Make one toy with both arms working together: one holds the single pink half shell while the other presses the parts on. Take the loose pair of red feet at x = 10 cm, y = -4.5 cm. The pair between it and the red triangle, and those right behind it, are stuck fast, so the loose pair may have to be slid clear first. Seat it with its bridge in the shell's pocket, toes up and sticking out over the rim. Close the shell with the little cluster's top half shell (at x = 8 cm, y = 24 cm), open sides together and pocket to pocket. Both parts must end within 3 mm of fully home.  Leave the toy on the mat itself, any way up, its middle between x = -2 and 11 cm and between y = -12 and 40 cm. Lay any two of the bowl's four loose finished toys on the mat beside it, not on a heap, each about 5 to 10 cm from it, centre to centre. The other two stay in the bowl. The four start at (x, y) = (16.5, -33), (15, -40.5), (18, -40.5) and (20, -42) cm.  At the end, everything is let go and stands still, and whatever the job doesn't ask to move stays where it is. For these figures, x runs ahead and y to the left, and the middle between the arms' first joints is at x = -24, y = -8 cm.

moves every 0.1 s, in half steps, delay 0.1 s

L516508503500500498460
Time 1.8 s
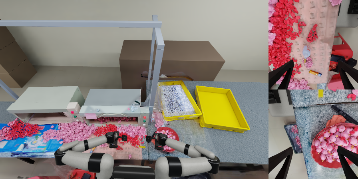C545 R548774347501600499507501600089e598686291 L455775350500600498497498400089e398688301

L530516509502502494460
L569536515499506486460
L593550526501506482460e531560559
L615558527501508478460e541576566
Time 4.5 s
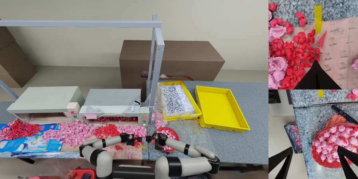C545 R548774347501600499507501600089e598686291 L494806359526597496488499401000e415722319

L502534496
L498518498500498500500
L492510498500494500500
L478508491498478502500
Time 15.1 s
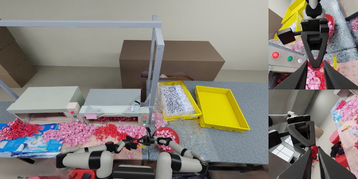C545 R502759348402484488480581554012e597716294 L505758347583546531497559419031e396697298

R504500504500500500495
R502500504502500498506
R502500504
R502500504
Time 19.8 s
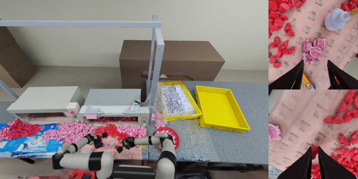C545 R481810353500600500433500574012e553715330 L418803357526596506552491415047e395689296

R500510500 L512536497
R500512498 L510534500
R500510500 L510526500
R500508500 L506516504
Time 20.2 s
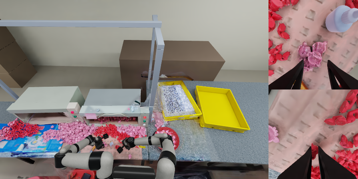C545 R481812353500600500433500574012e553716330 L419809356526596506553491416047e396693298

R500504500 L504510504
L502504502
hold
hold
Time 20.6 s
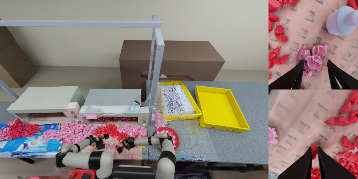C545 R481813353500600500433500574012e553717330 L420810357527596506553491416047e396695299

hold
R500500500500500500532 L498500502500500500495
R500500500500500500532 L498500500500500500495
R498500500500500500521 L500500498500500500492
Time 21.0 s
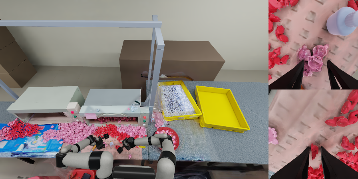C545 R481813353500600500433500574031e553717330 L420810357527596506553491416045e396695299

L500502498500500500492
R500488502 L502500500500500500492
R502476502 L500500500500500500492
R504444502498502502500 L500500500500500500492
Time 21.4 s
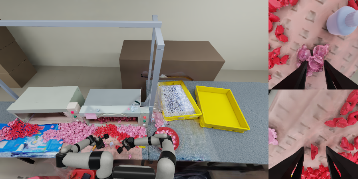C545 R480813353499600500432500574043e553716330 L420811357527596506553491416033e396695299

R508418504496506504500 L500500500500500500492
R526406509475522521500 L496486498500500500492
R544410504456534538500 L492472496500500500495
R568430501446542547500 L480438493498500500492
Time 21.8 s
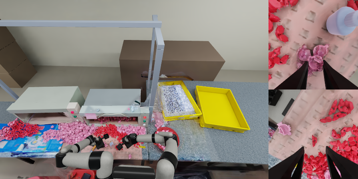C545 R481796353486599489438500579043e562710328 L420810357527596507553491416029e396693298

R573450486438544549500 L476410493498500500495
R565454479434544551500 L473394489498500500495
R561450485436544551500 L471392487500500498506
R559448487438544553500 L513396483509508486500
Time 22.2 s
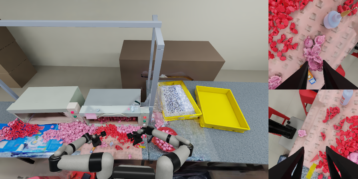C545 R492784352446576463462517591043e582711316 L415793356526596507552492415028e395683291

R559448487438544553500 L553400483521516473500
R564450491438544553500 L609428481532528456500
R562446493438542553500 L633452482538534450500
R562446495438542553500 L641468479540534450500
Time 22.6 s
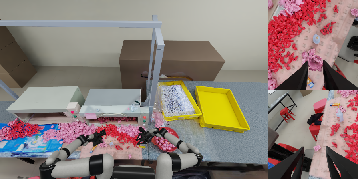C545 R503772350413530461477544587043e592714303 L429775355549585519538499407028e396673281

R562446497440544553500 L643472479540534450500
R536454496454536542500 L645470481540536450500
R512462493465524532500 L649470481540538450500
R486468493483510519500 L649472479540536448500
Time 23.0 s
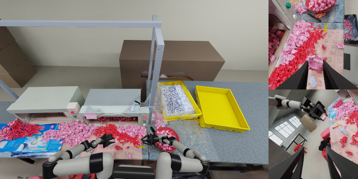C545 R512763350402489484481568571043e597715294 L458767352580555524516519403028e395680285

R482484497496502506500 L645474483540536448500
R488494499 L647470485542536450500
R494492498 L649468485542536450500
R496492498 L623482486524524467500
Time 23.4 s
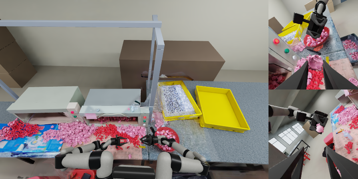C545 R510761349402484487479570569043e598715293 L487761349597518513503545411028e396697298

R496494498 L598496491507512484500
R496494500 L558502497
R498494500 L540500498
R498496500 L520498499
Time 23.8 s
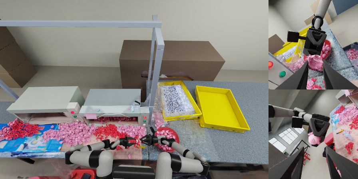C545 R510760349402483487479570569043e598715293 L503760348600507505501550414028e400710305

L508500500
L504498498
hold
hold
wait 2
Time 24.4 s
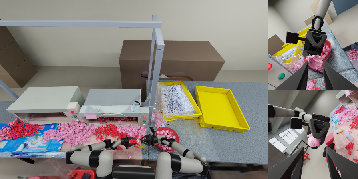C545 R509760349402483487479569569043e598715293 L504760348600507505501551414028e401711306

R494496500502492498500
R488494501504484496500
R480492501504482496500
R478492505504484496500
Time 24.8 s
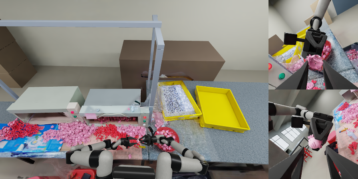C545 R507760348403484480475569567043e597716295 L504760348600507505501551414028e401711306

R478494499502490498500
R480496497
R488500497
R492500496
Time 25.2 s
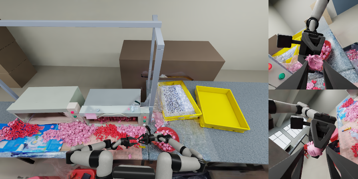C545 R503758348404485475472569567043e595717298 L505760348600507505501551414028e401711306

R496502498
hold
hold
hold
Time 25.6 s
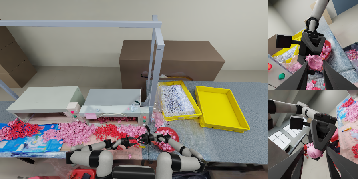C545 R502758348404485475472569567043e595717298 L505760348600507505501551414028e401711306

hold
R502502498500500500495
R502502498500500500495
R502504498500500500492
R502506496500500500492
R504504496500500500492
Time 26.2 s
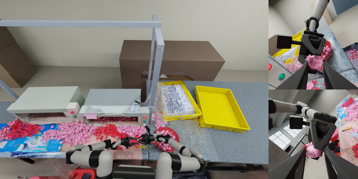C545 R502759347404486474472569567034e595717298 L505760348600507505501551414028e401711306

R504502498500500500492
R504502498500500500495
R502502498500500500492
R502500500500500500492
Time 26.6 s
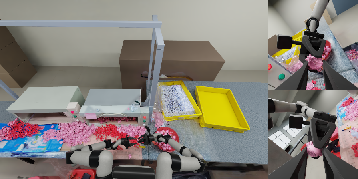C545 R502759347404486474472569567029e595717298 L505760348600507505501551414028e401711306

R502500500500500502495
R502500500500500500506 L498500500500500500524
L498500500500500500524
L500500500500500500517
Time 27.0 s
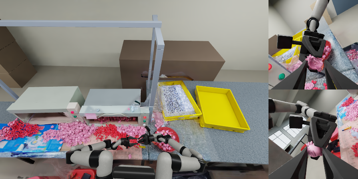C545 R502759347404486474472569567029e595717298 L505760348600507505501551414041e401711306

hold
L486500501
L470498501
R508502506 L436502499508506508500
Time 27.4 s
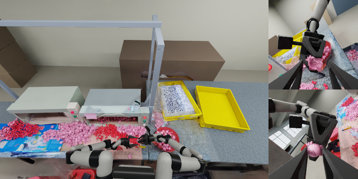C545 R502759347404486474472569567029e595717298 L504759347600506505501551414050e400710305

R516502509504500498500 L406510501517510515500
R494522502529482481500 L396524497539528528500
R468542496556464463500 L404530493556542537500
R442542497570454457500 L414532492560546541500
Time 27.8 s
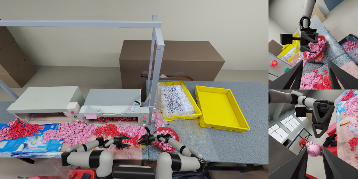C545 R503764346406500465473564572029e594717300 L487762346598517494484565426050e398704303

R434540495572452457500 L415530490560546541500
R429544487570450455500 L414532492560546539500
R429544487570450455500 L414528494560546537500
R432542491572450455500 L419526488558546537500
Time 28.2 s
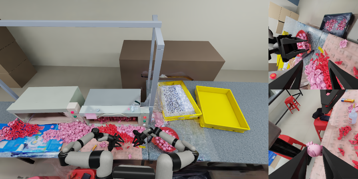C545 R492775344431550448461535585029e586715311 L470769345583551478445578470050e396699302

R432540493572450455500 L419532482556546537500
R430540495574450454500 L415532484556546537500
R428538493572448457500 L415532488556544537500
R428548493570450459500 L415532486556544537500
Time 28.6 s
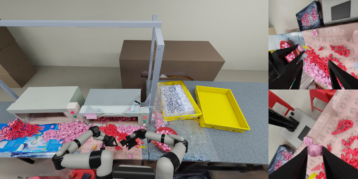C545 R480787341472590466439511579029e571710323 L454775343558579481425561523050e393693296

R428558495568452461500 L415530488558544537500
R452576500545470474500 L421524488552540534500
R464582500522484491500 L429524481543536530500
R484578507508496500500 L451518486529524521500
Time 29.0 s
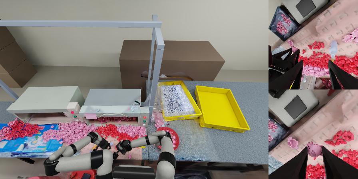C545 R470800340499600498421500561029e549710332 L438780342534594503427524564050e392682288

R496572492 L467512490517514515500
R492542494 L486506499508506508500
R492522498 L496504498
R494510498
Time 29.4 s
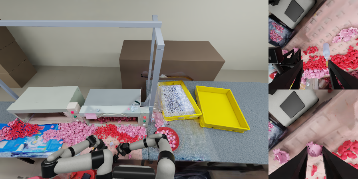C545 R470812340500600500421500561029e545717331 L433781340527596509432512573050e393677285

R496508500
R496504500
R496502500
hold
